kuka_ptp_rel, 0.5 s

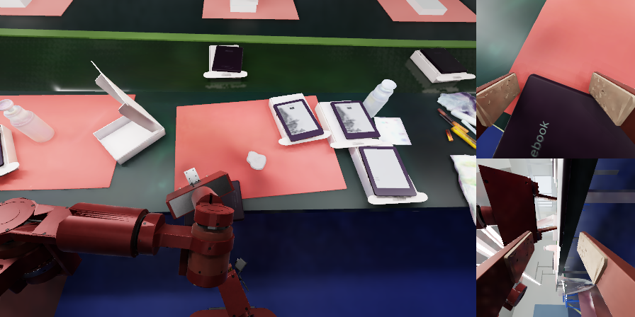R joints 134 -95 -153 -67 70 -41 27, 468 40 15, 91 41 0, 0 0 -100, 48. L joints -16 102 7 -81 -37 104 -120, 624 97 21, 50 26 -82, 45 -89 -1, 74. Base. Head 0 60. Camera 402 -2 560, 50 -4 -87, -3 -100 3

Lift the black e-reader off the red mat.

R: GRIP(45.7)
L: PTP_REL {A1 -2.85, A2 -7.91, A3 -8.13, A4 -12.82, A5 0.17, A6 -3.07, A7 0.17}
L: GRIP(69.1)
SET_base({forward 0.0, left -0.1, turn_left -0.04})
